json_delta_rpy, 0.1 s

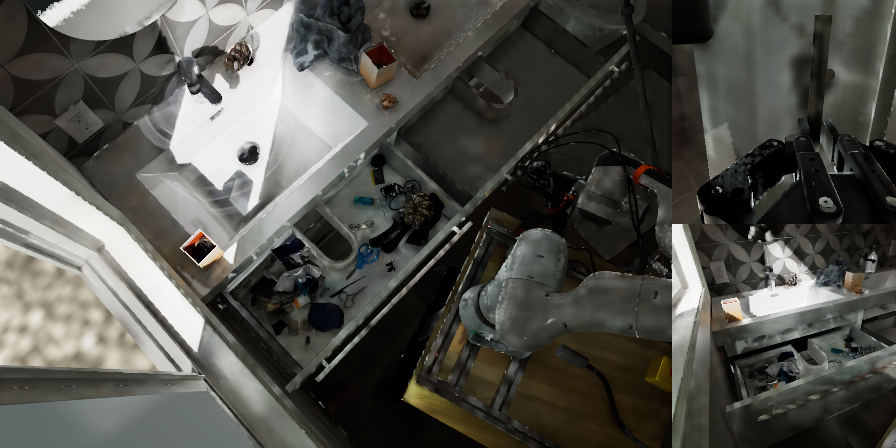R 59 -430 -113, 80 -24 -55, 52 -16 84, 13. Camera 266 345 1240, 14 -26 -95, -88 -48 0

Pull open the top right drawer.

{"arm": {"position": {"x": -1.3, "y": -0.3, "z": 0.1}, "rotation": {"roll": 0.0, "pitch": 0.1, "yaw": 0.0}, "grip": 0.35}}
